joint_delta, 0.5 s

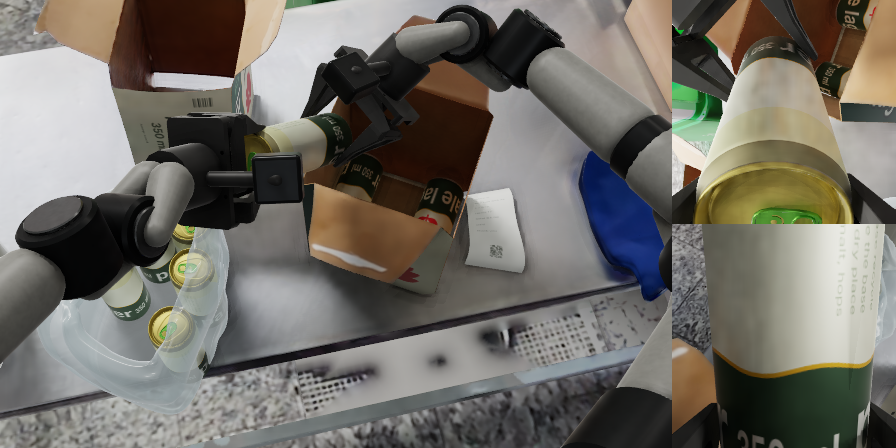R joints -66 43 -58 -77 37 -17 -81, 478 -55 314, -25 75 -61, 88 44 18, 60. L joints -100 62 -90 -118 33 5 -24, 429 26 382, 45 -61 -65, -76 11 -64, 56. Camera -8 40 1100, 43 -10 -90, -22 -98 0

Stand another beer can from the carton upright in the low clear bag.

R499501499498501501502518 L503500498501494500504489
